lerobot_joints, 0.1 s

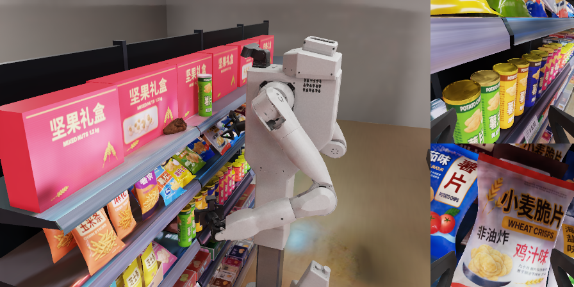R joints 42 -16 -4 149 3 -39 1, 364 -243 467, 93 2 -36, 13 -95 28, 89. L joints -42 8 21 -105 20 -21 70, 266 257 256, 63 -78 -1, -78 -63 1, 89. Camera -360 1677 1139, 35 -87 -34, -93 -38 0
{"right_j1.pos": 41.8, "right_j2.pos": -15.9, "right_j3.pos": -3.8, "right_j4.pos": 148.9, "right_j5.pos": 2.8, "right_j6.pos": -39.1, "right_j7.pos": 0.9, "right_grip.pos": 99, "left_j1.pos": -41.6, "left_j2.pos": 7.9, "left_j3.pos": 20.5, "left_j4.pos": -105.4, "left_j5.pos": 20.3, "left_j6.pos": -21.1, "left_j7.pos": 69.9, "left_grip.pos": 99}

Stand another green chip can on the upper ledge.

{"right_j1.pos": 41.8, "right_j2.pos": -15.9, "right_j3.pos": -3.8, "right_j4.pos": 148.9, "right_j5.pos": 2.8, "right_j6.pos": -39.1, "right_j7.pos": 0.9, "right_grip.pos": 99, "left_j1.pos": -38.6, "left_j2.pos": 6.6, "left_j3.pos": 20.5, "left_j4.pos": -99.4, "left_j5.pos": 19.7, "left_j6.pos": -24.1, "left_j7.pos": 70.3, "left_grip.pos": 100}
